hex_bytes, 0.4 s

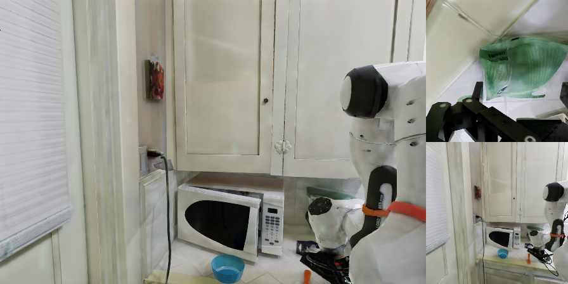R 458 555 725, 42 88 21, -46 1 89, 88. Camera 568, 0 11 99, 100 -1 0

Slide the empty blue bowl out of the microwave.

7FE7FF7FB800800800012
